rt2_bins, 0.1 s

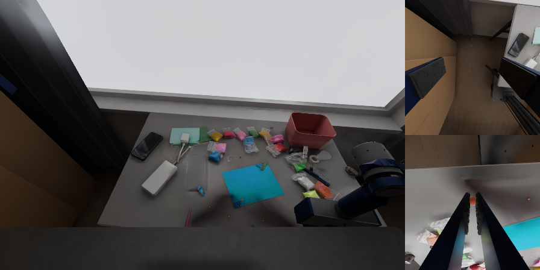R 245 -344 52, 0 0 -100, 15 99 0, 8. L 531 593 376, 18 0 -98, -1 -100 0, 86. Base. Head 0 49. Camera 117 -2 646, 66 0 -75, 0 -100 0

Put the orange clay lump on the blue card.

0 130 131 128 128 129 130 255 128 128 128 128 128 128 0 128 128 128 128 128
